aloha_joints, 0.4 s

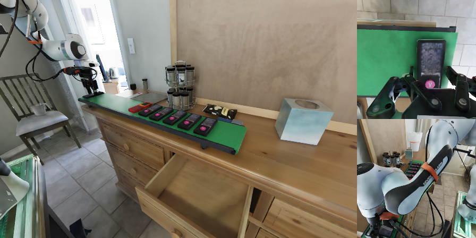R joints 27 26 22 -103 -13 127 40, 444 475 59, 0 0 -100, -27 96 0, 67. Camera 250 -611 335, 59 66 -47, 73 -68 -4
[0.473, 0.460, 0.386, -1.796, -0.222, 2.215, 0.699, 0.76]

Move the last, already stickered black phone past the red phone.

[0.473, 0.460, 0.386, -1.796, -0.222, 2.215, 0.699, 0.59]
